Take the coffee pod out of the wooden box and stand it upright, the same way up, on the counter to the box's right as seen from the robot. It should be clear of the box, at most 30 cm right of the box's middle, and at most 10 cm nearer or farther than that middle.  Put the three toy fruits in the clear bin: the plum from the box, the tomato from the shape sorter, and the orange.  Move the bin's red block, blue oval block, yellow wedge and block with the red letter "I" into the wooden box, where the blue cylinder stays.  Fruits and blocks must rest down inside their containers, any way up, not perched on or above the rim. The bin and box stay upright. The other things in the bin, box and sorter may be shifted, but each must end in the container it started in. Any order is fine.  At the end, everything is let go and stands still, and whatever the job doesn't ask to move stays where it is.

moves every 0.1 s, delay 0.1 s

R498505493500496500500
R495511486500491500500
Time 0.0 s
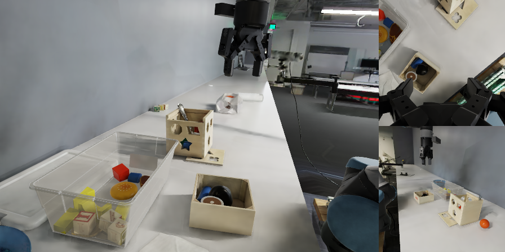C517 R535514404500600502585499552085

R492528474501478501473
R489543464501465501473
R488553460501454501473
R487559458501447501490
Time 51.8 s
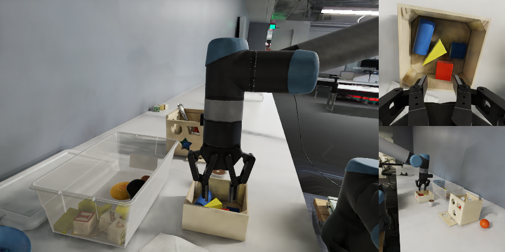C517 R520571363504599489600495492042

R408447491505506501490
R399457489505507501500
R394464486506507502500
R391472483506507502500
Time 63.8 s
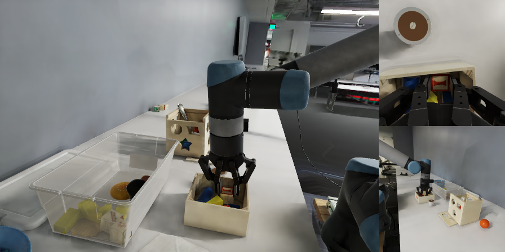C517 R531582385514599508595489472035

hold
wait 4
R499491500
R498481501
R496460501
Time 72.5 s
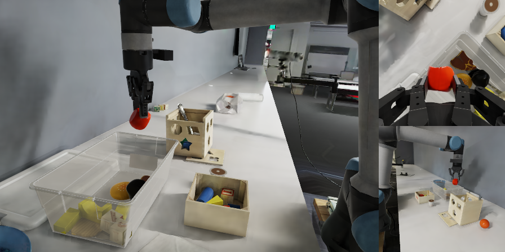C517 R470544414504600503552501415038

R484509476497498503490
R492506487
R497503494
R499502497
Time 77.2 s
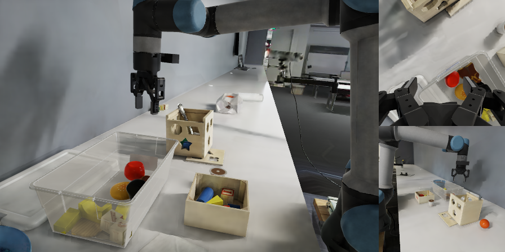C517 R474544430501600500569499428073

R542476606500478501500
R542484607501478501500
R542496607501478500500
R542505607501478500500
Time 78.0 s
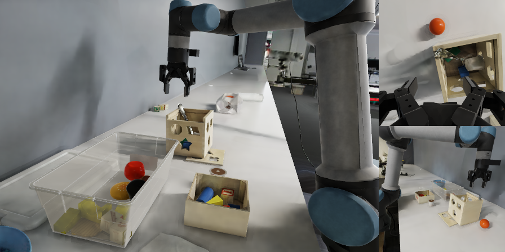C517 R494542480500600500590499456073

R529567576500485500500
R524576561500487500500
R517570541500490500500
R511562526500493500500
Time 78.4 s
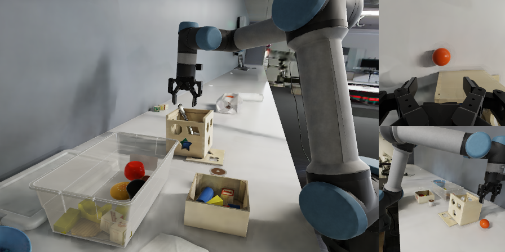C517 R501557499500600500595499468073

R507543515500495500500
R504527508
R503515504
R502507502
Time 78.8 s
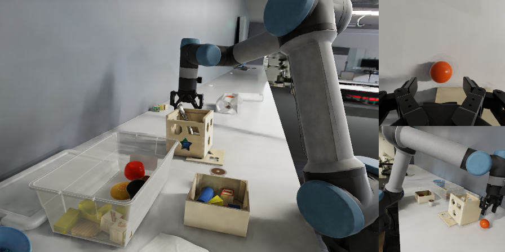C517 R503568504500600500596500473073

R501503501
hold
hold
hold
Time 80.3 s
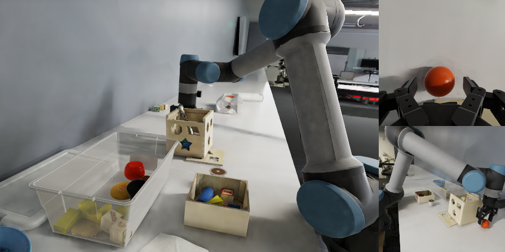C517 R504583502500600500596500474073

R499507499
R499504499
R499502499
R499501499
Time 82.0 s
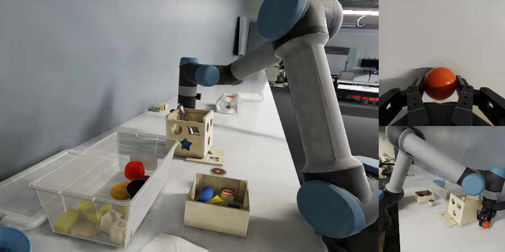C517 R503585502500600500596499474048

R500478500500500500460
R500452500
R499428501
R499407501
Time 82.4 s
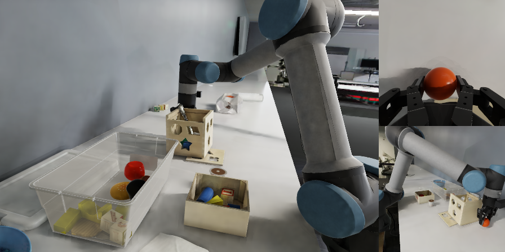C517 R503581502501600499596499474048

R499393501
R495387493501496501490
R491385485502493502490
R479401462502488502490
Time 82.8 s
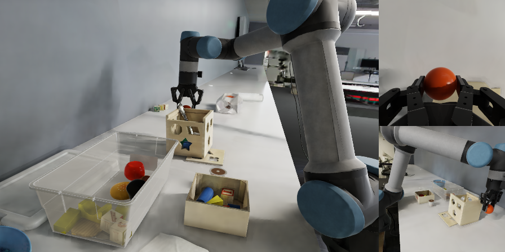C517 R503558502501600499597499474048

R469418442502484502490
R459445423502480503490
R454468410502478503490
R451488402502475503490
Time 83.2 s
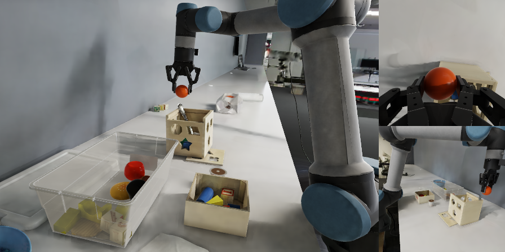C517 R496539490500600500599500486048

R451502397501473503490
R453511395501472503490
R454516394501470503490
R456519393502470503490
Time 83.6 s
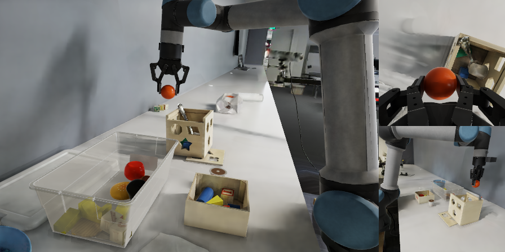C517 R484538467497600501600503507048

R458520392502469503490
R460520391502470504490
R461520390501470504490
R464518389501471504490
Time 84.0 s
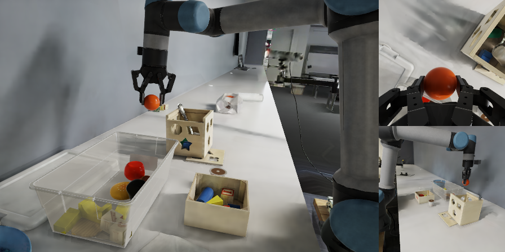C517 R474543441495600501595504532048

R465516388501472503490
R468513387501474503490
R470511386501475503490
R474509390501479502490
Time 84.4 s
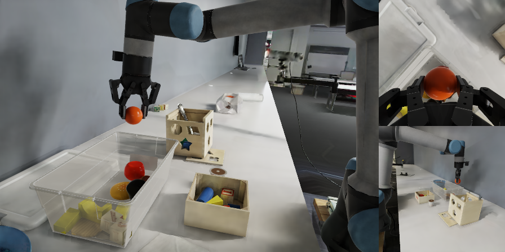C517 R465547415492600500585506553048

R477509394501482502490
R483512413501486501490
R488515432501490501490
R493513456500494501490
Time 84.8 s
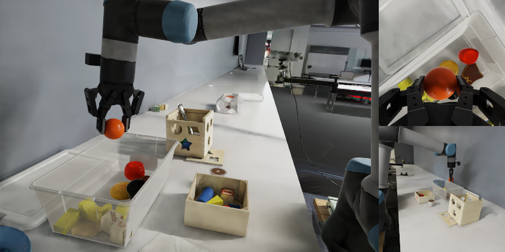C517 R459550390491600500575507566048

R496510474500496501490
R498507486
R499504493
R499503497
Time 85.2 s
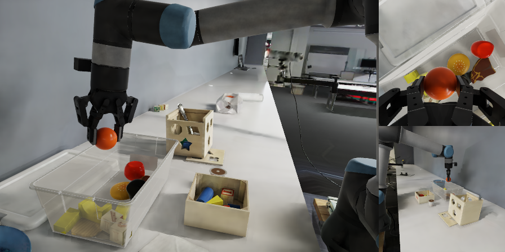C517 R458552382490600500572507569048

R499502499
hold
hold
hold
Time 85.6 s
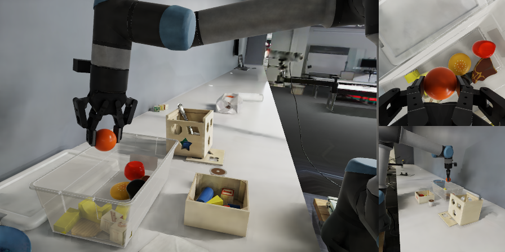C517 R457553381490599500572508569048

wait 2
R500511500
R499522499
R498541498
R497558497
R497567496
R497572496
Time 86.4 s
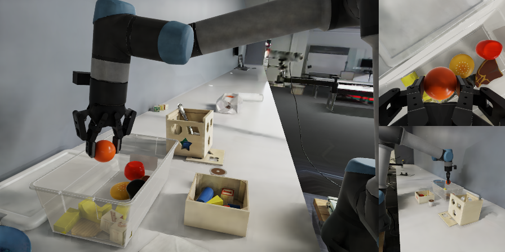C517 R457561381490599499572508569048

R497563496
R498553497
R498539498
R499528499
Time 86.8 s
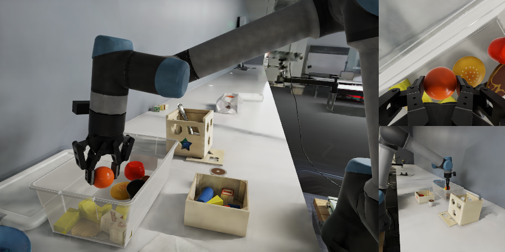C517 R456576380490599499572508569048

R499519499
R500513499
R500508499
R500505499
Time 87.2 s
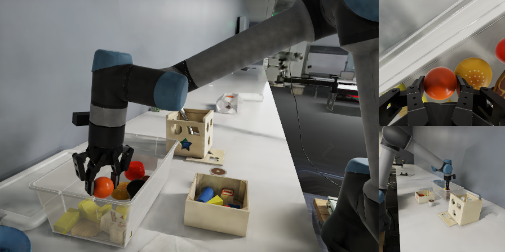C517 R456582380490599499572508569048

R500503500500501500518
R500501500500501500518
R500501500500501500518
R500500500500500500518
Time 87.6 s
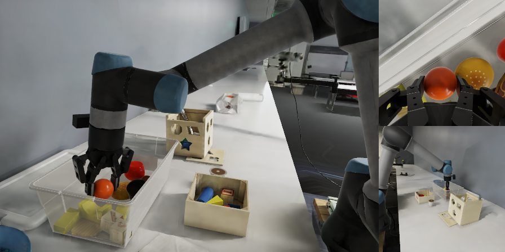C517 R456583380490599499572508569049

R500500500500500500516
hold
hold
hold
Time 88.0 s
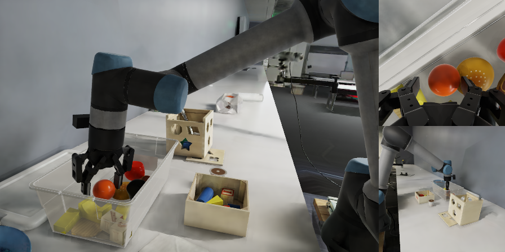C517 R456583380490599499572508569066

hold
hold
R501488501
R501477501
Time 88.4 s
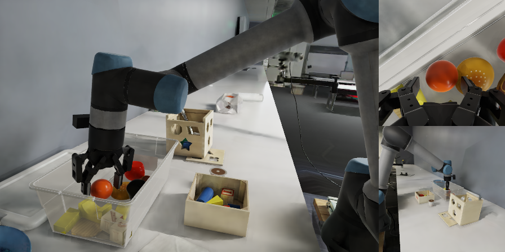C517 R456583379490599499572508569066

R503450503
R503425504
R504409505
R504400506
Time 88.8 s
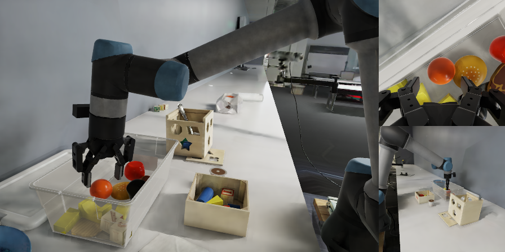C517 R456574380491600499572507569066

R504410505
R504423505
R503446504
R502465503
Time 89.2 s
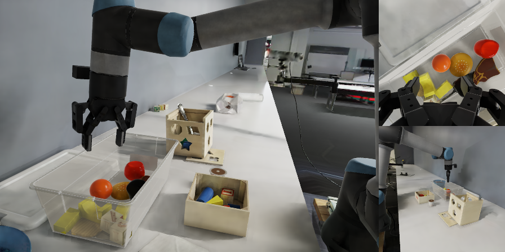C517 R457554381491600499572507569066

R501479502
R500487501
R500492501
R499497500
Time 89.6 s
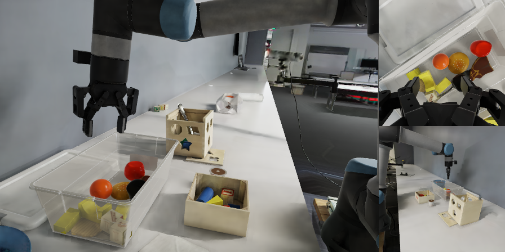C517 R458547381490600499572507569066

hold
R499502500
R500503500
R500503500
R500503500
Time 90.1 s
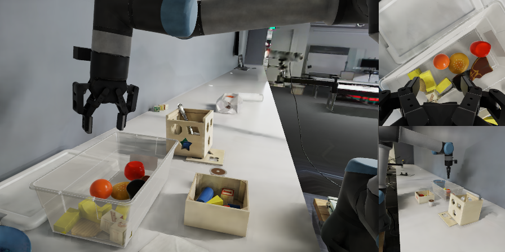C517 R458546381490599499572508569066

R500503500
R501503500
R501503500
R501502500
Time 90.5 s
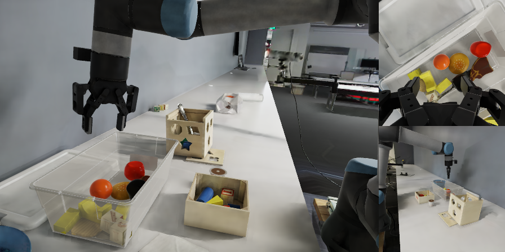C517 R458546381489599499572508569066

hold
hold
hold
hold
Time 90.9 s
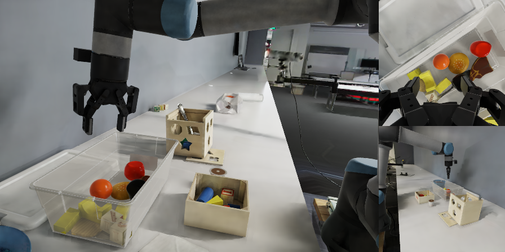C517 R458547381490599499572508569066

hold
hold
hold
hold
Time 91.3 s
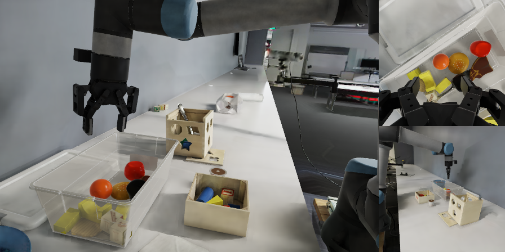C517 R458547381490599499572508569066

hold
hold
hold
hold
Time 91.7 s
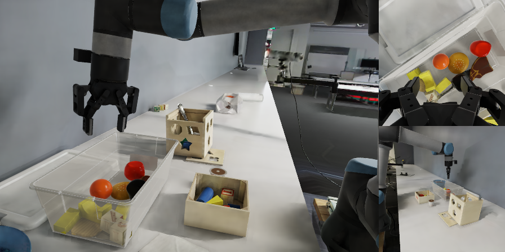C517 R458547381490599499572508569066

hold
hold
hold
hold
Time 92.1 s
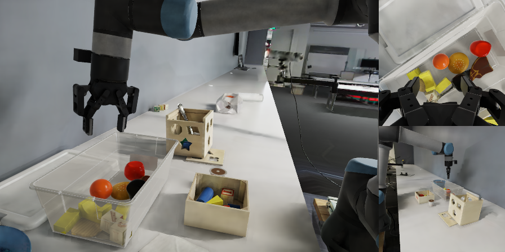C517 R458547381490599499572508569066

done
